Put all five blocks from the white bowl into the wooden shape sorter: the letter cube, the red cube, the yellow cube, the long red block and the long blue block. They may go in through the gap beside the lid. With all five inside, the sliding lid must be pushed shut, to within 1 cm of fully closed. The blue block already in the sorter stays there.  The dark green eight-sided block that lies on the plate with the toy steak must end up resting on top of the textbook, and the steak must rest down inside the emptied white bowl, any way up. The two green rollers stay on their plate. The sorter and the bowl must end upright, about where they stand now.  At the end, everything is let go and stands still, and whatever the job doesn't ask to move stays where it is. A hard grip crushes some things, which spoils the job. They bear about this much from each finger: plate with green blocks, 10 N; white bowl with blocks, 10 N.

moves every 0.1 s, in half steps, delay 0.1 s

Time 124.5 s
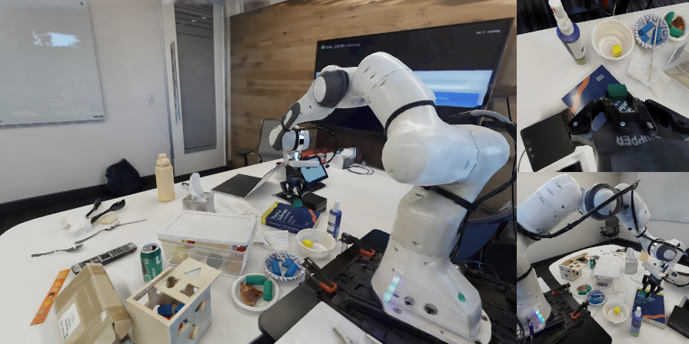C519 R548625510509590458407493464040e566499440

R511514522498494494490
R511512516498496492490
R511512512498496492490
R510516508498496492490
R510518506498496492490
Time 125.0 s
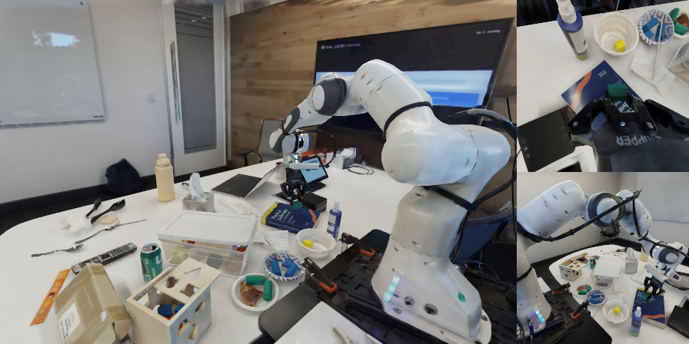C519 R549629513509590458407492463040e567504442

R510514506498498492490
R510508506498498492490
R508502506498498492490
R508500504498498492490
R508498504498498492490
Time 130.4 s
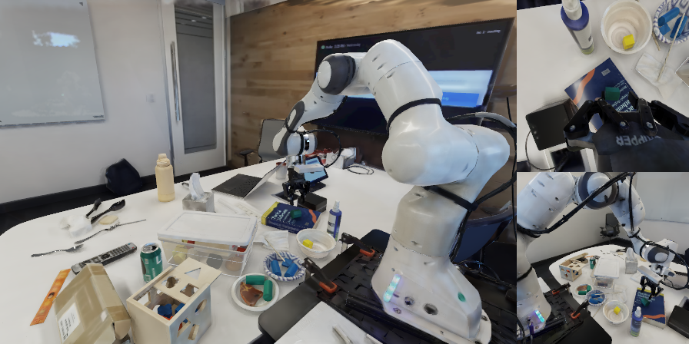C519 R551628509508597476412496453057e568488435

R518482357519480515485
R516482359521480515485
R516480363521480513489
R516482365521480513500
R516482371521480513500
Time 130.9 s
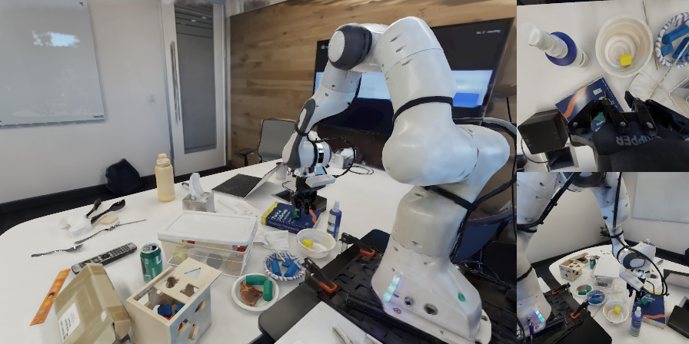C519 R554630487502600492418497443041e571473425

R517482381519482513500
R516480403515486511500
R515486421512488509500
R511492437510488508500
R508496448510490506500
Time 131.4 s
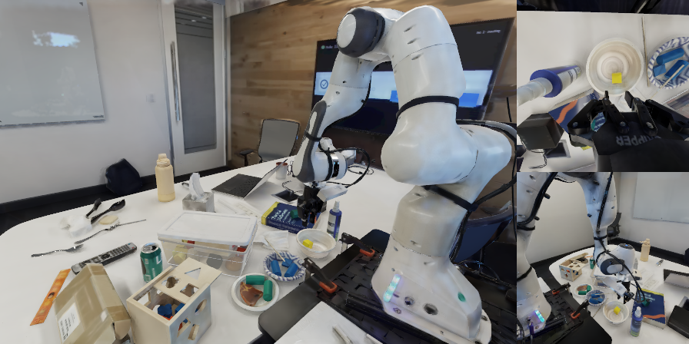C519 R556630473498600502422499438041e573468421

R506500454508490506500
R504498464506492506500
R503502474504492504500
R503506482502494502500
R501512486
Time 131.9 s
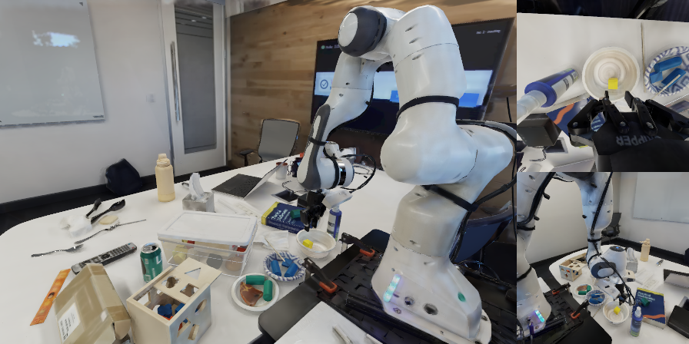C519 R557631467496600506424501435041e574468421

R499516488
R500518490
R498514492
R498508494
R496504496
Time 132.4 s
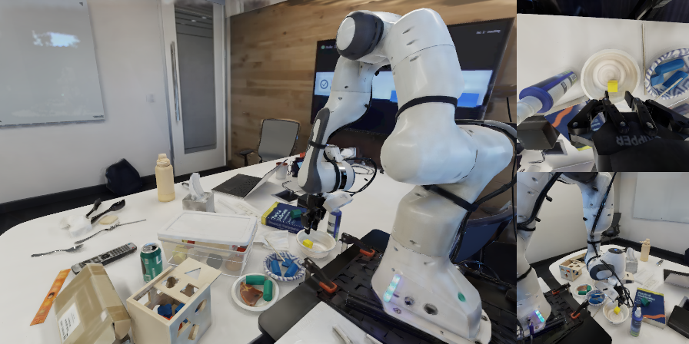C519 R557634466496600506424501435041e573469423

R496500498
R496500498
R496500498
R496500498
hold
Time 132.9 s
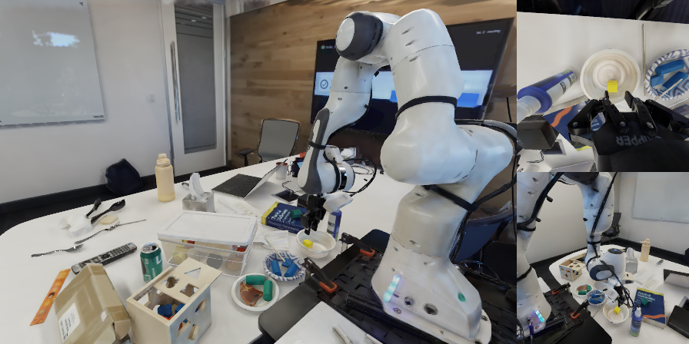C519 R557634466496600507425501434041e573470423

hold
hold
hold
hold
hold
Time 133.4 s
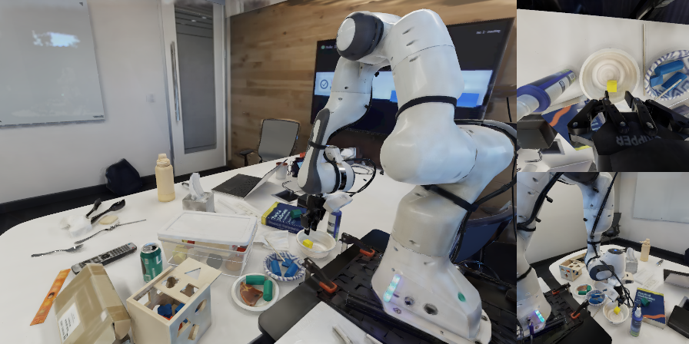C519 R557634466495600506425501434041e574470424

R500514502498500502500
R498528506
R498544510498498502500
R497554514
R495552514
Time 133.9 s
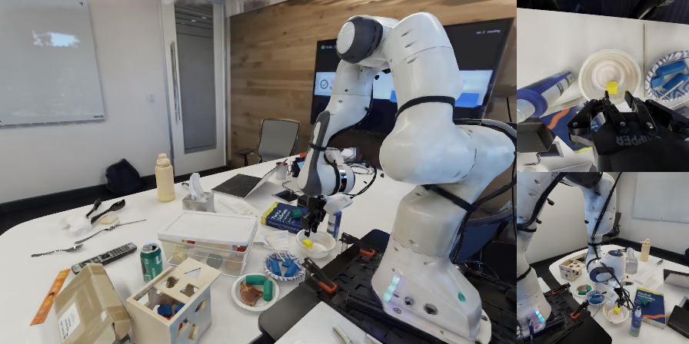C519 R557637465495600506425500433041e575472426

R493548512
R493540512
R495532512
R494528510
R496524510
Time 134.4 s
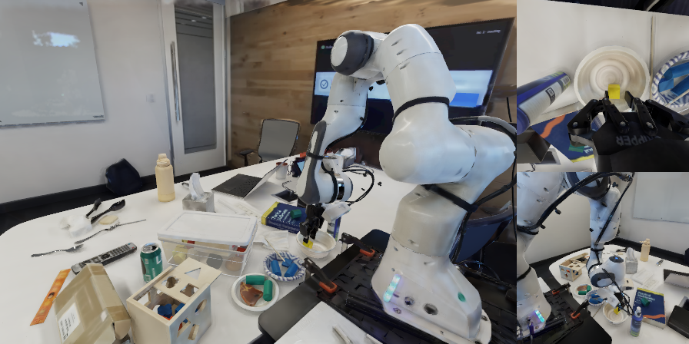C519 R557645466494600505425499433041e574479431

R496518508
R496518508
R496520508
R496516508
R496512508
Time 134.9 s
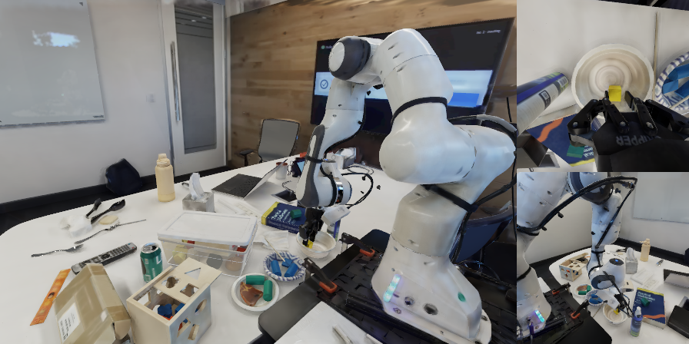C519 R556648466494600505425499433041e573482433

R496508508
R496504508
R498502506
hold
hold
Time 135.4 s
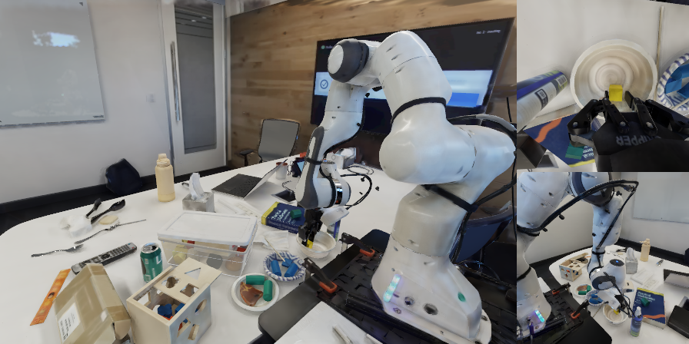C519 R556648467494600506426499433041e573483434

hold
hold
hold
hold
hold
hold
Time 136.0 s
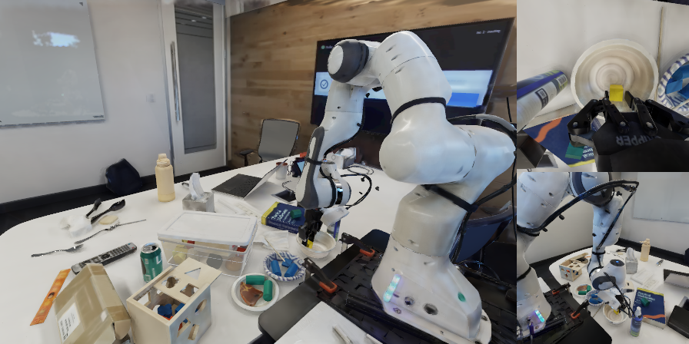C519 R556649467494600506426499433041e573482433

hold
R500484498
R500470496
R502446496
R504422492
R507412486
R509408480
R509426478
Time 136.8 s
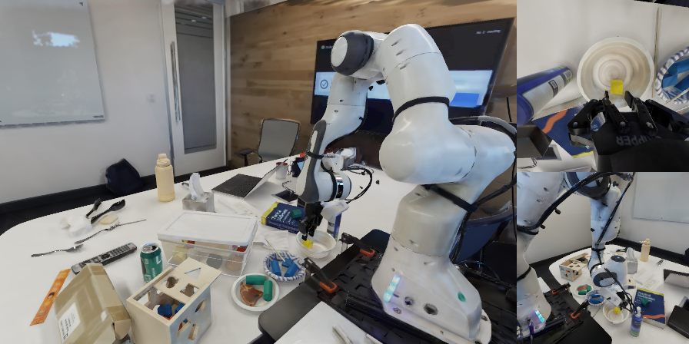C519 R556642469494600507426500433041e574478430

R509446476
R507464476
R507478478
R505484480
R505486482
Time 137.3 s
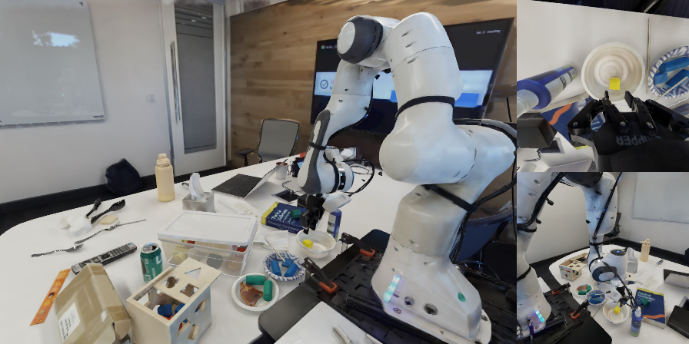C519 R556635468494600507426500433041e575471425

R505486484
R503486488
R502488492
R502492496
R500496498
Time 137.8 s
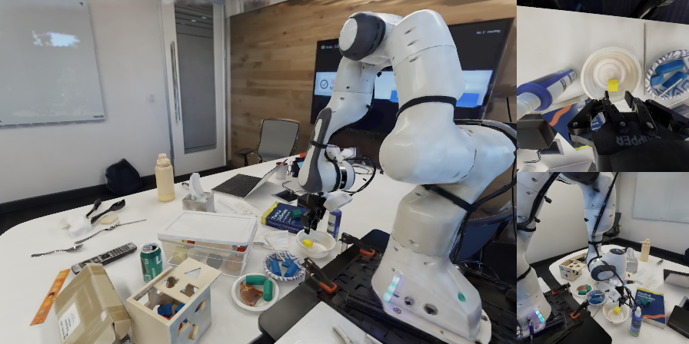C519 R557634466495600505426500433041e576470423

hold
R496502500
R496504500
R496504502
R498504502
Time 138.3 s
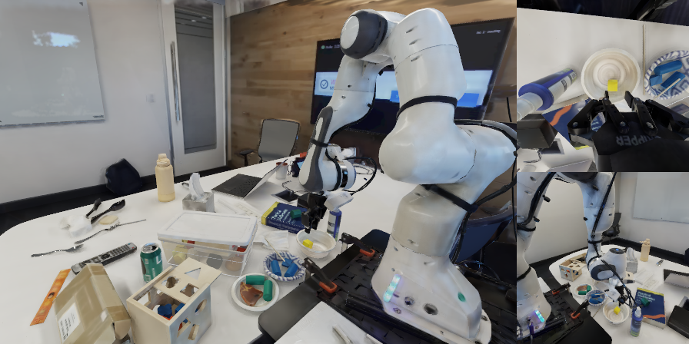C519 R557633466494600505426499433041e576469423

R498504502
R500504502
R500504502
R500504502
R498520504498498502500
R496534506
R494550510
R495560514
R493556516502496502500
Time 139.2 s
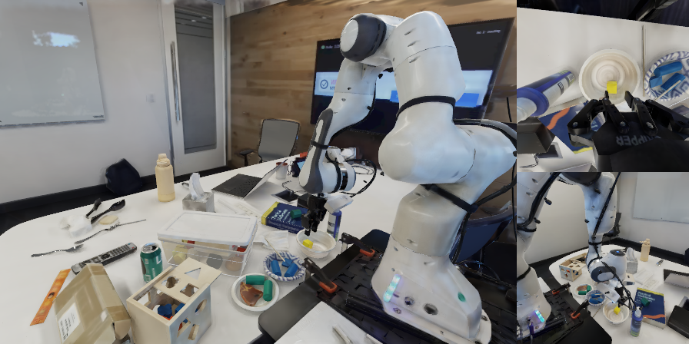C519 R557637465494600503426497433041e577472426

R493552518
R493544518
R495538518
R495534518
R497530518
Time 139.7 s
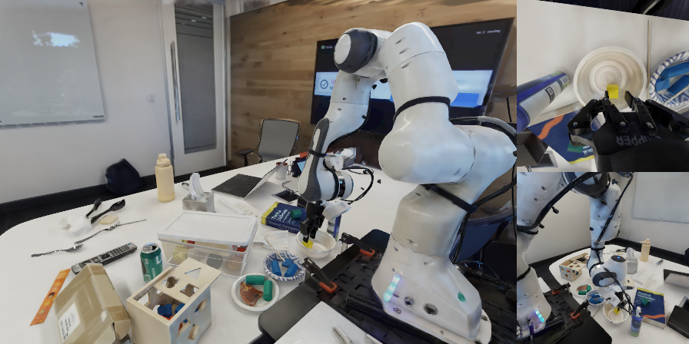C519 R556644465493600502426497433041e576478431

R497530516
R497528516
R499526516
R499520516506496500500
R499514516506496500500
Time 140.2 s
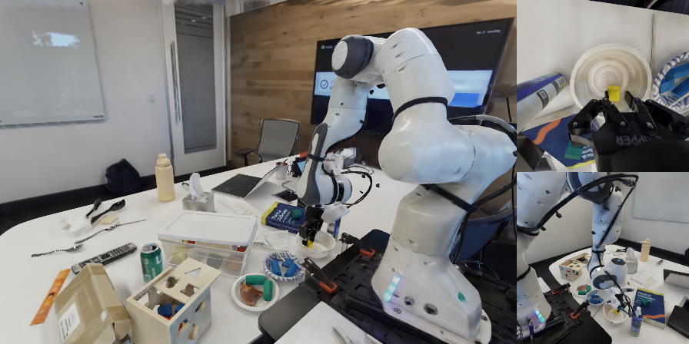C519 R556647466493600502426496433041e575481433

R499510514506496500500
R501508514506496500500
R501508514506496500500
R500508510
R502508508
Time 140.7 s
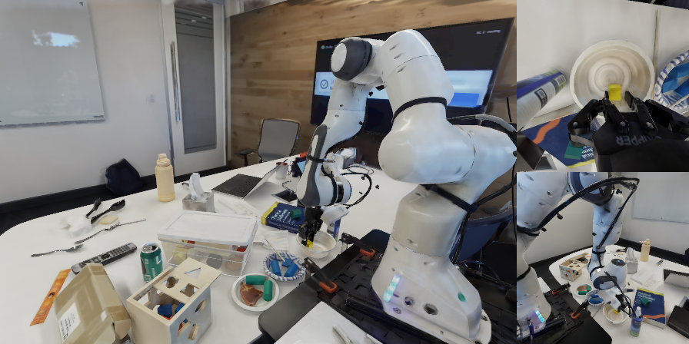C519 R555648467493600504426497432041e575482434

R504504506
R504502504
hold
hold
hold
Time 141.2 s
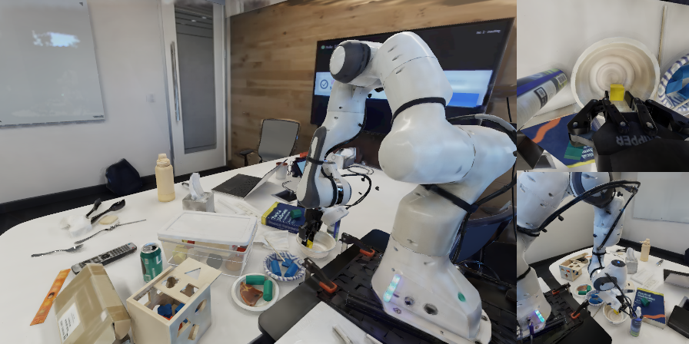C519 R556649468493600505427498431041e575483434

hold
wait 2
R502482498
R502466498
R504442496
R508422492
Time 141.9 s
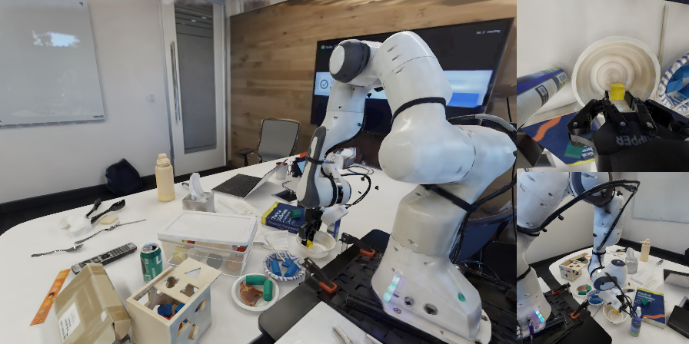C519 R556648469493600505428499431041e575482433

R509414482
R511412475494502500500
R511430473494502500500
R509448474492502500500
R507468474492502500500
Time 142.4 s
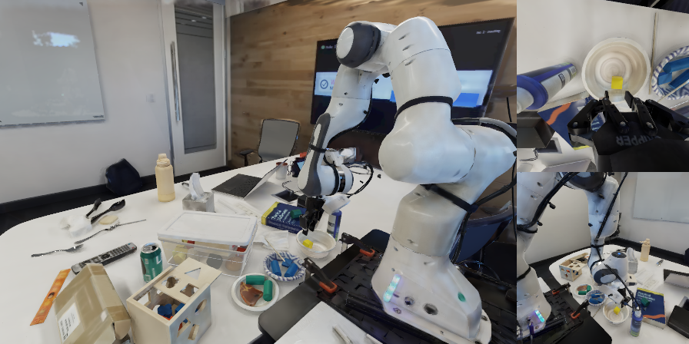C519 R556637470493600507428500431041e576474427

R505480474492502500500
R503486476494502502500
R503488478494502502500
R503488480494502502500
R503486484
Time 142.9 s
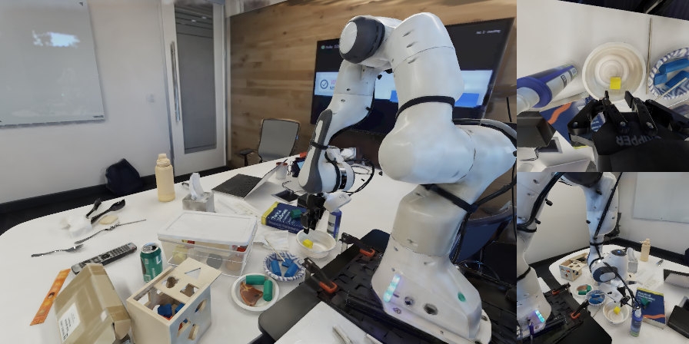C519 R557635468493600505427499431041e577471425

R502488490
R500492494
R498496498
hold
R498504500
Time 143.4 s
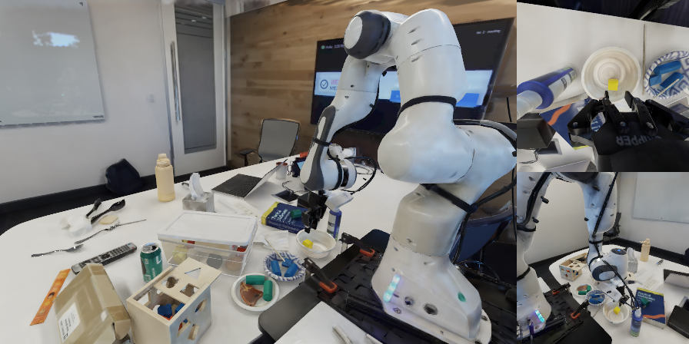C519 R557633467493600504427497431041e579470424

R498504502
R500504502
R500504502
R500504502
R500504502
R500504502
R500504502
R498520502
R498536502498500502500
R496552504
R494558510498500504500
R493554516
R491550518
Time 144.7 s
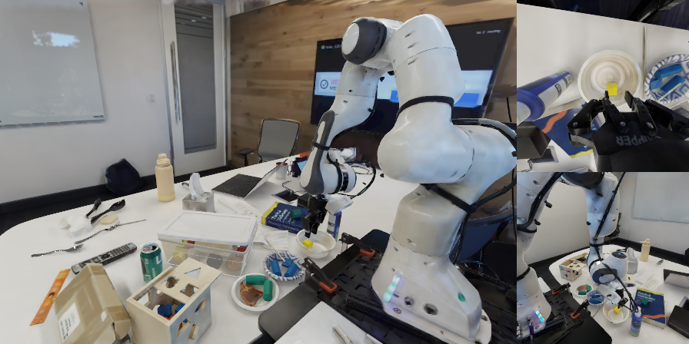C519 R557638465493600501427495431041e579473427

R489544519
R489538517
R489534517
R491530516
R491528516
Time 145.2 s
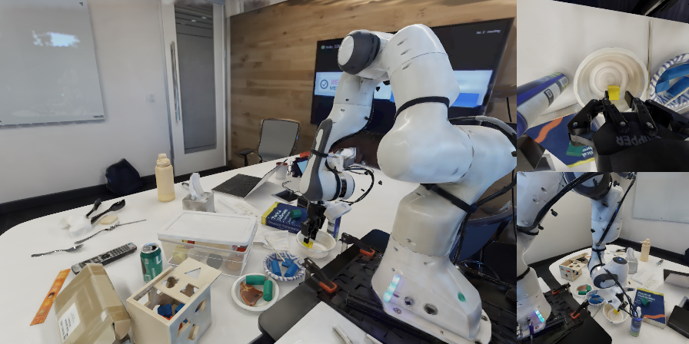C519 R557645465492600500427494432041e579479432

R491528516
R493524516
R493518514
R495514514
R495510514506498502500
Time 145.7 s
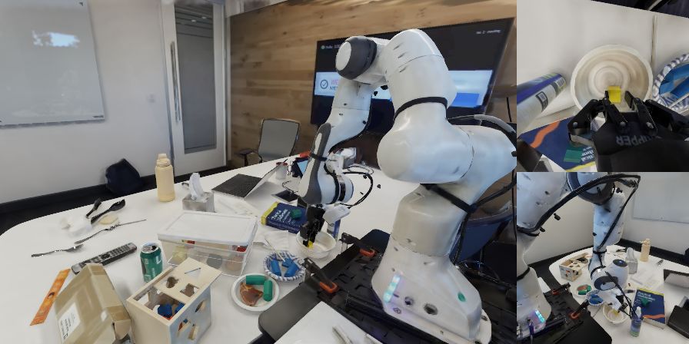C519 R556648466491600500427494432041e579481434

R495508514506498502500
R495508514
R496508510
R498506506
R498504504
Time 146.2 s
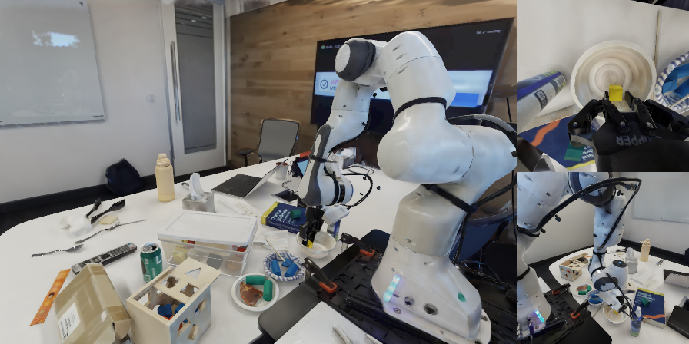C519 R556649467491600502427495432041e578483435

hold
hold
hold
hold
hold
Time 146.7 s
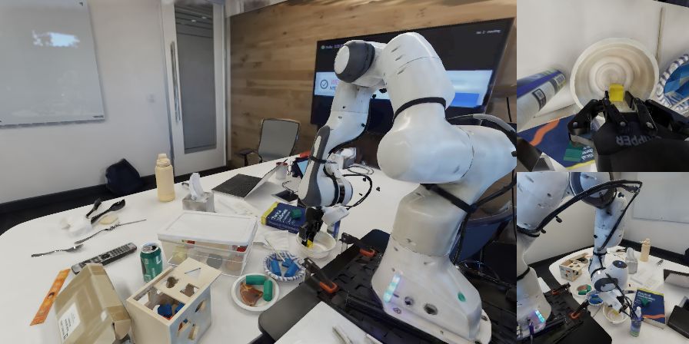C519 R556649468490600503428495431041e578483435

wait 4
R504482498
R506466498
R508442496
R510422492
R513414485
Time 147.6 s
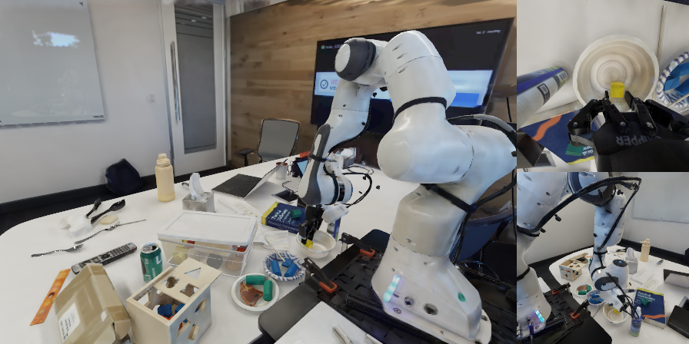C519 R555645469490599505428496431041e579480433

R515412479
R515430477494502498500
R515450475494502498500
R513468475494502498500
R509482478494502500500
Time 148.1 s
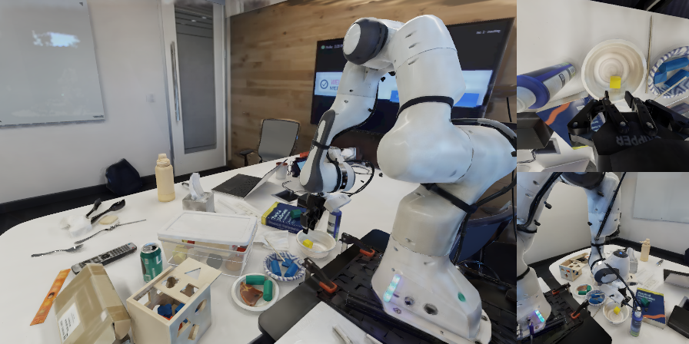C519 R556635469491599505428497430041e580472427

R509488480494502500500
R507488482494502500500
R509488484494502500500
R507488488
R506490492
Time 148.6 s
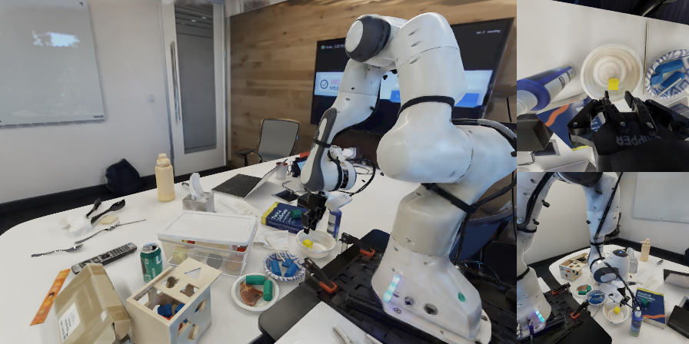C519 R557635467491600503428495431041e581471426

R502494496
hold
hold
hold
hold
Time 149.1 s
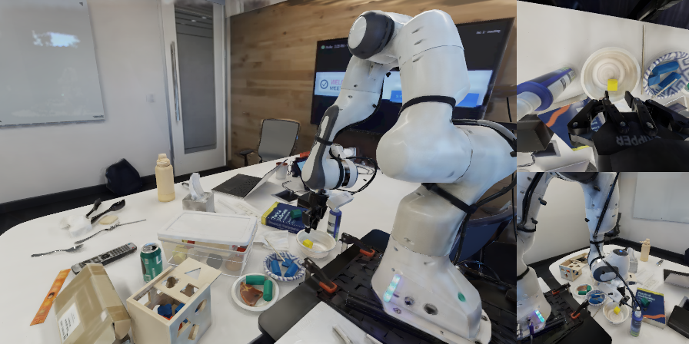C519 R557633467491600502428495431041e582470425

hold
R498518502
R496534502498500502500
R494550502
R494562506
R493560514
R491558518
R493552520
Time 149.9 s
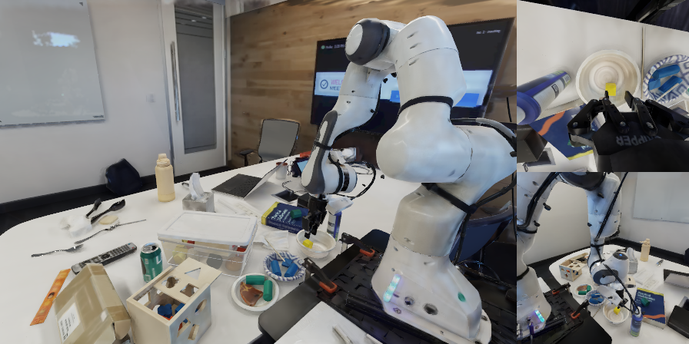C519 R557639464490600499428492431041e582474428

R495548522
R495544522
R497540522
R499538520
R499538520
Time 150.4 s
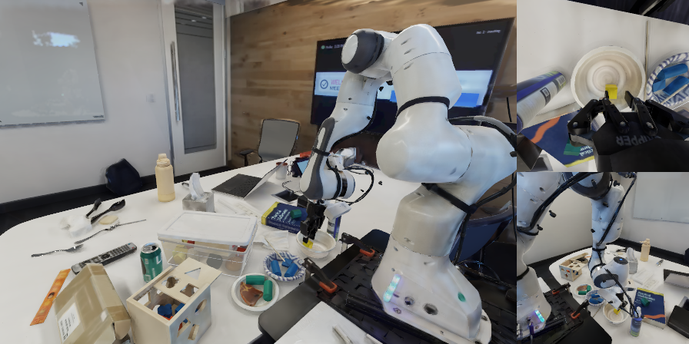C519 R556644465489599499428491431041e582478432

R501536518
R501530518
R501524518
R501520518
R503518520506498500500
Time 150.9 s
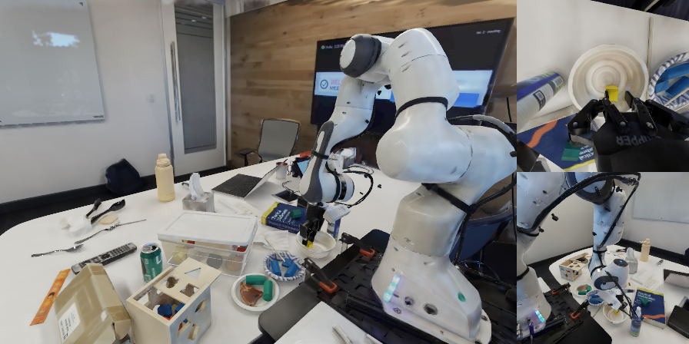C519 R555646465489599499428491431041e581481434

R503518518506498498500
R503518514
R500514508
R498508504
hold
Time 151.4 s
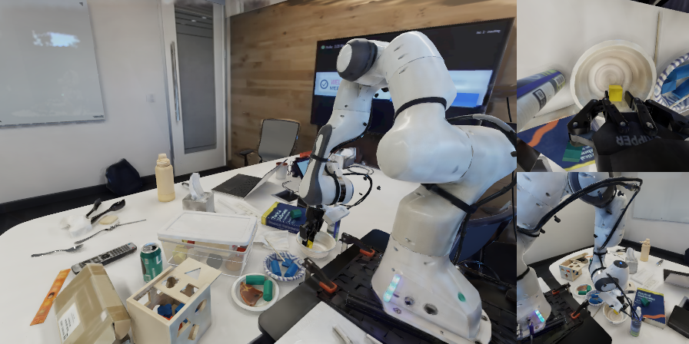C519 R556649467490599501428493430041e580483435

hold
R502496500
R502496500
R500496498
R500496498
R500496498
R500496498
R500496498
R500496498
R500496498500500502460
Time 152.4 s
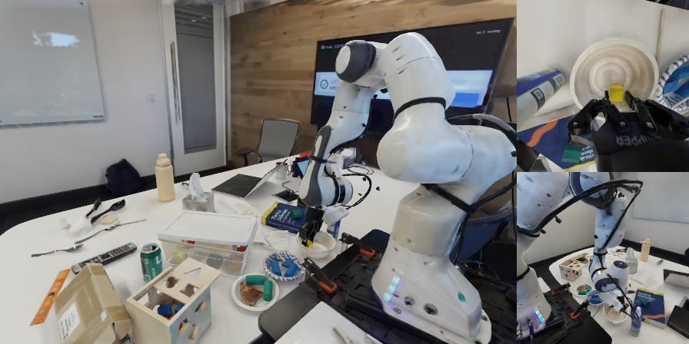C519 R556649467490599501429494430041e579483435

R500496498498500502460
R500496498498500502463
R500494498498500500471
R500496498498500500471
R498496496498500500471
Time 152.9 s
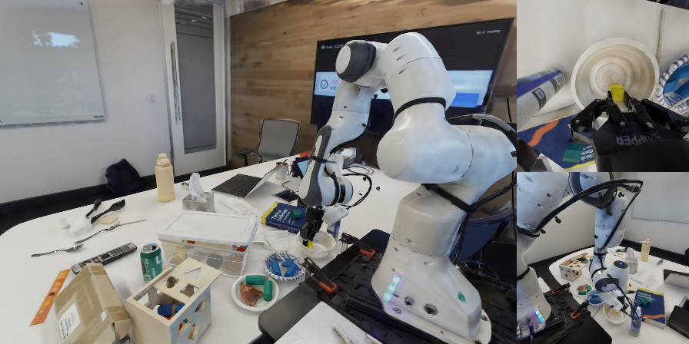C519 R556649468490599502428494430029e580483435

R500484494
R502470494
R504450494
R506436494
R506428492
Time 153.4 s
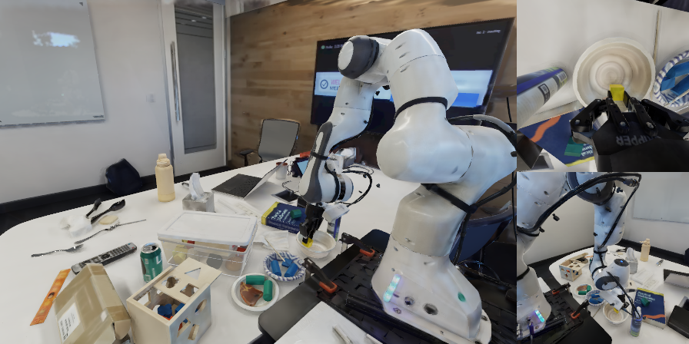C519 R555645468490599501428493431029e581480433

R506424490
R506436490
R506448490
R506468490
R504482490
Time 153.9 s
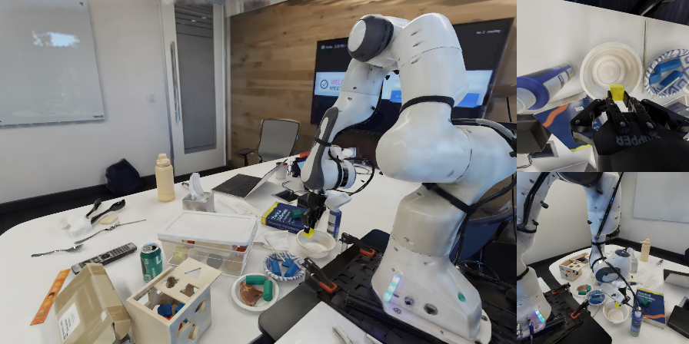C519 R556634468490599501429494430029e583471426

R502494490
R500498492
R500500494
hold
hold
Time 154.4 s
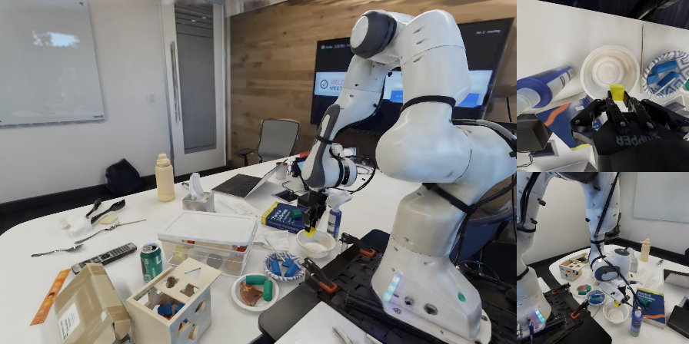C519 R556633467490599501429493430029e583469424

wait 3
R498484500500504500490
R498468498500508500490
R485448487500516500490
R475432475498522498490
R456438456498524498490
